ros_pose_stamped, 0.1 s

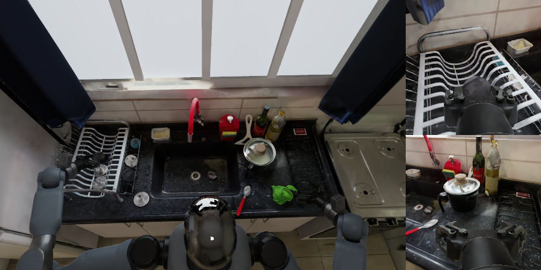R 294 -465 159, 76 28 -58, 35 -94 0, 103. L 500 576 121, 68 -24 -69, -34 -94 0, 69. Camera -84 23 1232, 54 -2 -84, -3 -100 0
right_pose: {position: {x: 0.2942, y: -0.4654, z: 0.1593}, orientation: {x: -0.875, y: -0.156, z: -0.451, w: 0.080}}
right_gripper: {position: 0.1032}
left_pose: {position: {x: 0.5001, y: 0.5765, z: 0.1214}, orientation: {x: 0.905, y: -0.160, z: 0.388, w: 0.067}}
left_gripper: {position: 0.0694}

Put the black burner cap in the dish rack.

left_pose: {position: {x: 0.5243, y: 0.5771, z: 0.0954}, orientation: {x: 0.913, y: -0.140, z: 0.378, w: 0.060}}
left_gripper: {position: 0.0286}
